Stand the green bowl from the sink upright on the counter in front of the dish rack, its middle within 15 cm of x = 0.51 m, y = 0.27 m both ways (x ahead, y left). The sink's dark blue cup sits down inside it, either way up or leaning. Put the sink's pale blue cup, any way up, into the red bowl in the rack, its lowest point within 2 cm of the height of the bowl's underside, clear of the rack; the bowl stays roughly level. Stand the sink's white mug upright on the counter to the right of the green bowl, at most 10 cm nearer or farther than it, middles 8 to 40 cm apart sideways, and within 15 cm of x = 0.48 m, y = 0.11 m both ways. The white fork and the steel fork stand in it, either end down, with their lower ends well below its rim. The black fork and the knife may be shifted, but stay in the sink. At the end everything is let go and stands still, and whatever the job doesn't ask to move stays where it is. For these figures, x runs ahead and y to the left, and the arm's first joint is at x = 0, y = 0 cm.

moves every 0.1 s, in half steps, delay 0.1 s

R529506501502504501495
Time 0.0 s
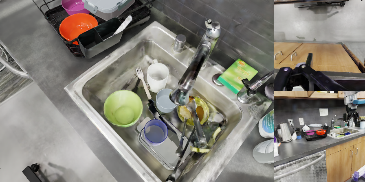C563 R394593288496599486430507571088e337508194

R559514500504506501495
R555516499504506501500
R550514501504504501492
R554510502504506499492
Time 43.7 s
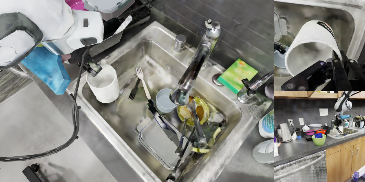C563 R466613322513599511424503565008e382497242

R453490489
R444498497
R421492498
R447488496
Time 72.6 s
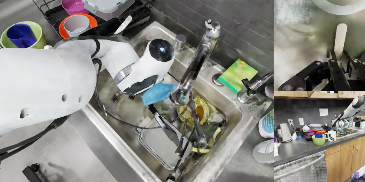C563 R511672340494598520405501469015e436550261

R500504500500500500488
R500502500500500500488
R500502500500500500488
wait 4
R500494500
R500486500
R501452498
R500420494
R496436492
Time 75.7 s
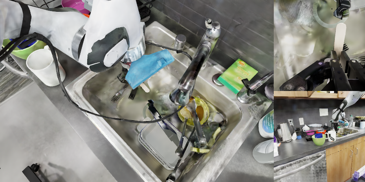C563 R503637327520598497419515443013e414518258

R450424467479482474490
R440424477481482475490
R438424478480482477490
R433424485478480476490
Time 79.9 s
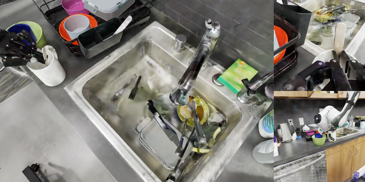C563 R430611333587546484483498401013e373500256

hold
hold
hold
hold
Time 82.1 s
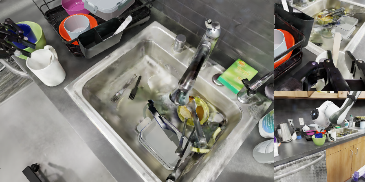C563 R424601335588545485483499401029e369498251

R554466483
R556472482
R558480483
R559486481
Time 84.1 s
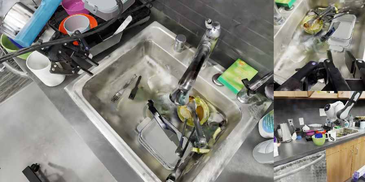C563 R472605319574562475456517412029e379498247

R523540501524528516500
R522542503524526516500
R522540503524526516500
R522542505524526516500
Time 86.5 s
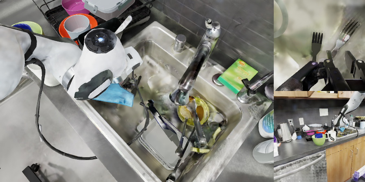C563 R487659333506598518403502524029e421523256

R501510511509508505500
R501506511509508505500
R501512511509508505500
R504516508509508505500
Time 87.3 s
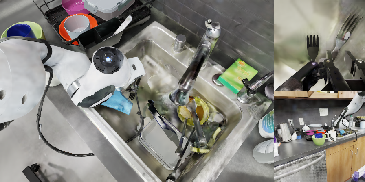C563 R487665336503596528407493535029e427529254

R501498504
R501496503
hold
hold
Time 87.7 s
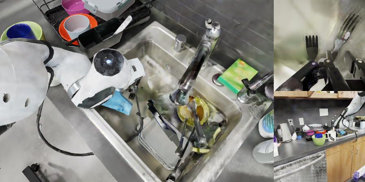C563 R487666336503596529407492536029e428529254

hold
R503502505
R504508508
R505512512500498500500
R505512510
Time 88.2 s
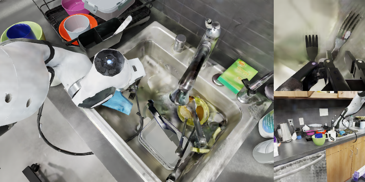C563 R487666337502596529407491536029e428530254

R504512508
R503512503
R503510503
R505508504
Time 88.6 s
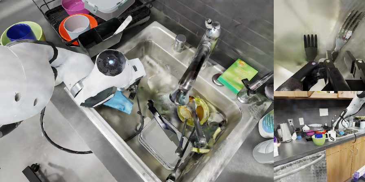C563 R487668338502596529407491535029e429532255

R503506503
R501508503
R503508503
R504508501
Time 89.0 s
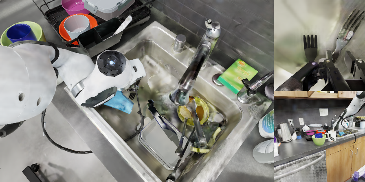C563 R487670338502596529407491535029e430533255

R503508503
R503508503
R503506503
R504506501
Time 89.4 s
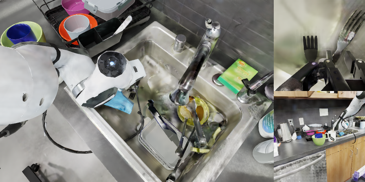C563 R487671339502596529407491535029e430534256

R504506501
R503508503
R503508503
R503508503
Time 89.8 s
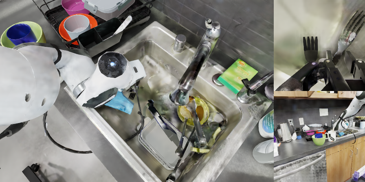C563 R487671339502596529407491535029e430534256

R501510503
R501512503
R500500500
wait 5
R506502495500510500494
R511502491500518500494
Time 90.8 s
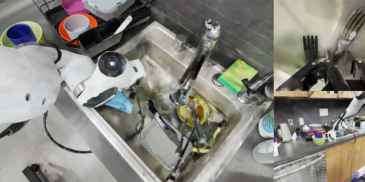C563 R488671339502596529407491536028e430535257

R509502492500512500473
R501502496500504500478
R501502498500500500480
R500502500500500500487
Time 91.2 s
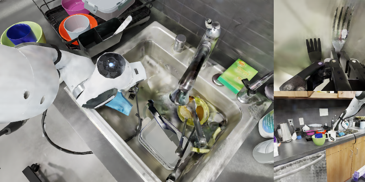C563 R489672338504596529410491542013e430534257

R500502500500500500487
R500502500500500500487
hold
hold
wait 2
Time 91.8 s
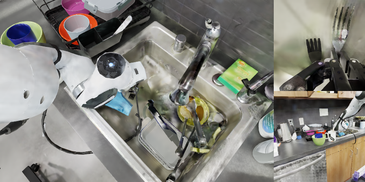C563 R489672338505596529410491542013e429534257

R500494500
R500486500
R499452496
R499420491
R496436492
R495478494
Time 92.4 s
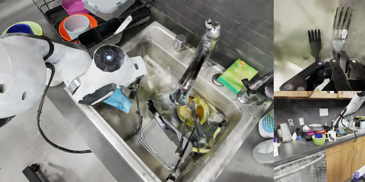C563 R489662337505596529410492543013e427529255

R497512501
R503506503
R505492504
R502492501
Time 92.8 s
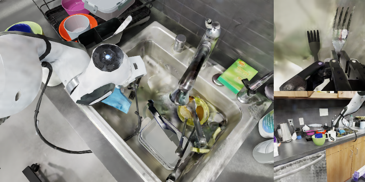C563 R489662337505596529410491543013e426527254

hold
hold
hold
hold
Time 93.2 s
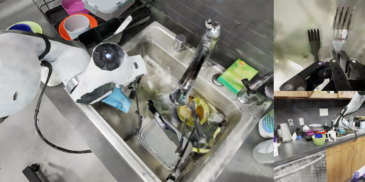C563 R489661337504596529410491542013e425526254

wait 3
R501476490491488495490
R503454478482478490490
R501434465476476488490
R495436463476474488490
R492444460476474488490
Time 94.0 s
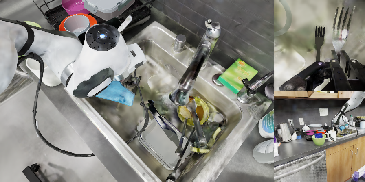C563 R489651332508598519404502528013e419520254

R489442461476474488490
R484438465476474488490
R479438466476474488490
R477440467476474488490
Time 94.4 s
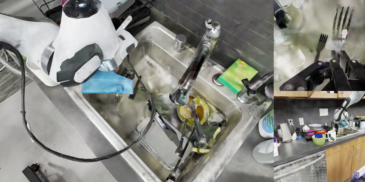C563 R486638325514599504401514507013e408511252

R472440468476474488490
R469440473476474488490
R466442476477474486490
R462446482479474487490
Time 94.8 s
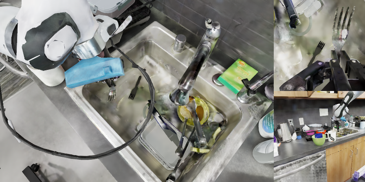C563 R481626319523597491404522484013e397504250

R459446483478474489490
R457446484476474488490
R456446486476474488490
R453450489478474489490
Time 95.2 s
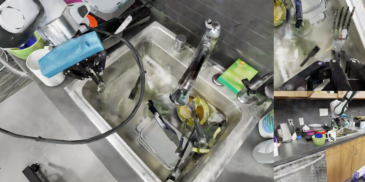C563 R472614316535592481411526461013e385499246

R456450488478476489490
R456450488479476487490
R453450489478474489490
R451450491478474489490
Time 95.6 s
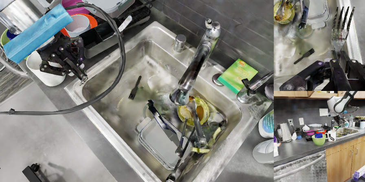C563 R463604314547585475423525441013e373496241

R452450493476474488490
R453454497477474486490
R453454497478474489490
R453456502478474489490
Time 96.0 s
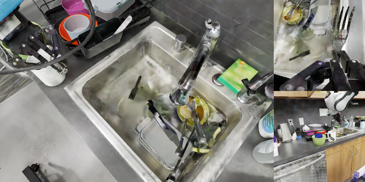C563 R453594313560575472439520423013e363495236

R451456508478474489490
R452462520478474489490
R455464528478474489490
R456472539478474489490
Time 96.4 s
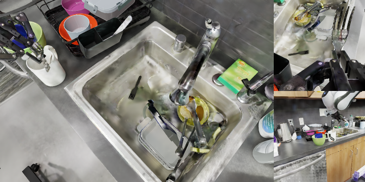C563 R443586316571565474457510410013e356495232

R456478547478474489490
R458496554484482491490
R460508559489490494490
R472512548494496498490
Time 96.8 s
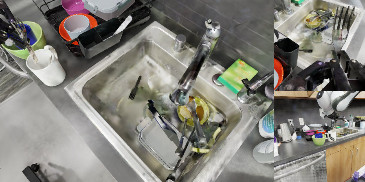C563 R433583325580556478473501404013e356495234

R480526531
R486546517
R489568509
R494572505
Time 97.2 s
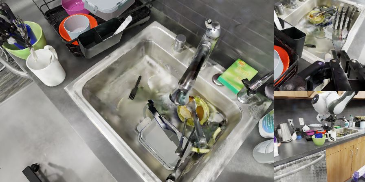C563 R429590331580555478474499403013e362496241

R497544501
R495538503
R495538503
R496548501
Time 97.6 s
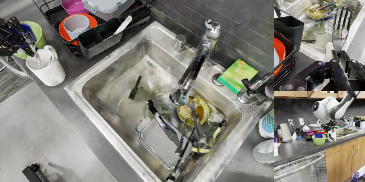C563 R428600331580555478474499403013e367497247

R499534504
R499520504
R497518503
R497522501
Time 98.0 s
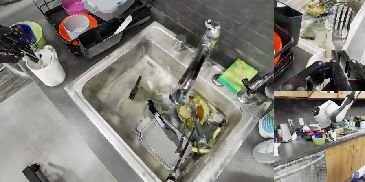C563 R428607331580555478474499403013e370498250

R499518502
R499514502
R499516502
R497518501
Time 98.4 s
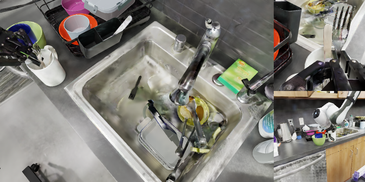C563 R428610330580555478474499403013e372498252

R499514504
R499506504
hold
hold
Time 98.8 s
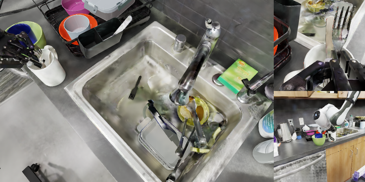C563 R427613331580555478474499403013e373499254

hold
hold
hold
hold
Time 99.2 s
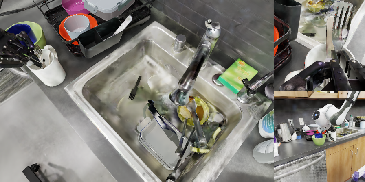C563 R427613331580555478474499403013e373499254

hold
hold
R501500498500500500516
R500500500500500500516
R500500500500500500516
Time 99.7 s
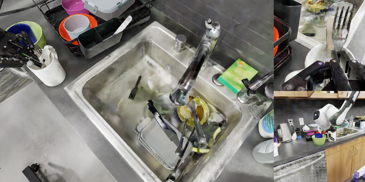C563 R427613331580555478474499403017e374499254

R498500499500500500507
hold
hold
hold
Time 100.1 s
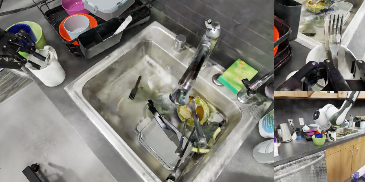C563 R427613331580555478474499403029e373499254

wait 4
R486482504
R472462508
R461440504
R462434494
R472446483
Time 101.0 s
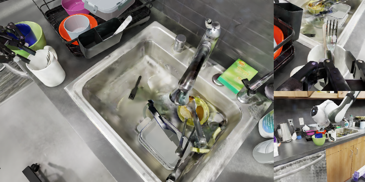C563 R421604331580555478474499403029e368498250

R479456479
R492478487
R499492497
R503504503
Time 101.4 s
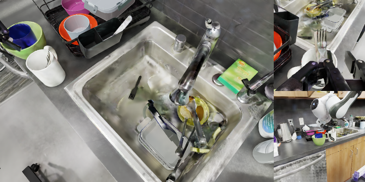C563 R418597328581555478474499403029e361496242

R503502505
R503500505
R501500504
hold
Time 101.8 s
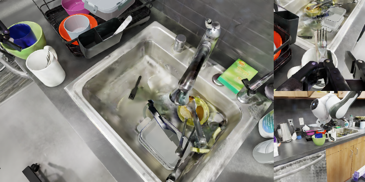C563 R418597328580555478474499404029e361496242

hold
hold
hold
hold
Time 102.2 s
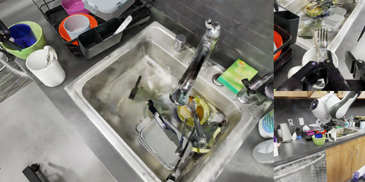C563 R418597329580555478474499403029e361496243

hold
hold
hold
hold
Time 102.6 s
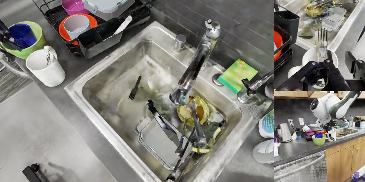C563 R418597329580555478474499403029e362496243

hold
hold
hold
hold
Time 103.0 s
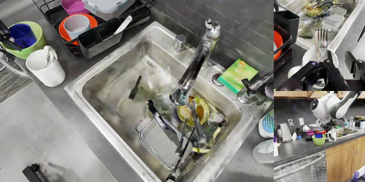C563 R418597329580555478474499403029e362496243

done
